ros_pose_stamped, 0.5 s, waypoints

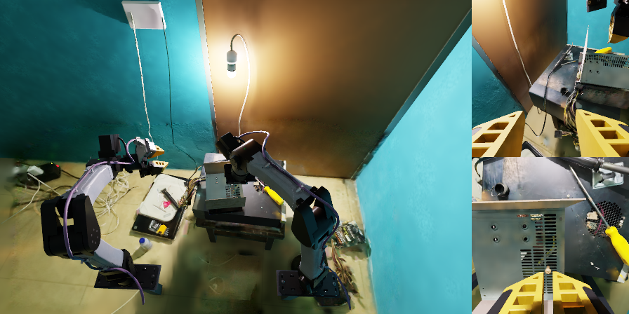R 314 -53 147, 20 7 -98, 12 -99 -5, 4. L 372 222 184, 42 -85 -33, -91 -42 -6, 45. Camera -128 -43 961, 56 0 -83, 3 -100 2
right_pose: {position: {x: 0.3143, y: -0.0527, z: 0.1474}, orientation: {x: -0.993, y: -0.055, z: -0.103, w: 0.029}}
right_gripper: {position: 0.0040}
left_pose: {position: {x: 0.3718, y: 0.2221, z: 0.1843}, orientation: {x: 0.678, y: -0.455, z: 0.500, w: 0.288}}
left_gripper: {position: 0.0448}

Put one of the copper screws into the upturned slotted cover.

right_pose: {position: {x: 0.3189, y: 0.0239, z: 0.1578}, orientation: {x: -0.970, y: -0.063, z: -0.235, w: 0.023}}
right_gripper: {position: 0.0000}
left_pose: {position: {x: 0.3715, y: 0.2220, z: 0.1842}, orientation: {x: 0.679, y: -0.455, z: 0.500, w: 0.288}}
left_gripper: {position: 0.0451}
